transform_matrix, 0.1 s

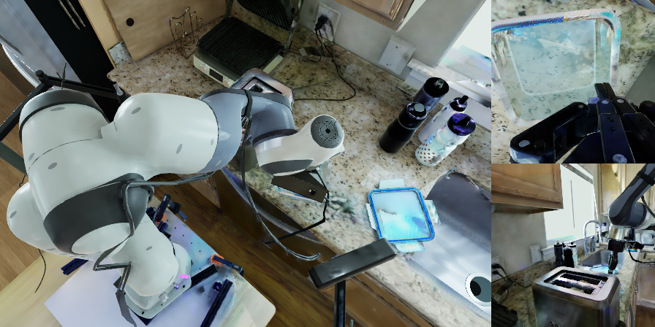R 441 -136 136, 15 19 -97, -32 94 14, 0. Camera 40 -292 984, 34 29 -90, 64 -77 -1
matrix: -0.936 -0.319 0.147 0.441 -0.288 0.938 0.194 -0.136 -0.200 0.139 -0.970 0.136; gripper: 0.000

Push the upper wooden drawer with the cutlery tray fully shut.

matrix: -0.910 -0.391 0.139 0.441 -0.371 0.916 0.149 -0.117 -0.186 0.084 -0.979 0.136
